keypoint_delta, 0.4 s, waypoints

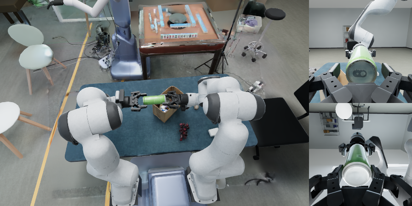R 41 873 609, -99 -14 -9, 9 0 -100, 54. L -76 868 602, 100 -1 7, 7 0 -100, 82. Camera 1169, -2 83 56, 100 2 0

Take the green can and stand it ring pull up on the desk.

R500499500503500459496500538 L503496495496503572505504435
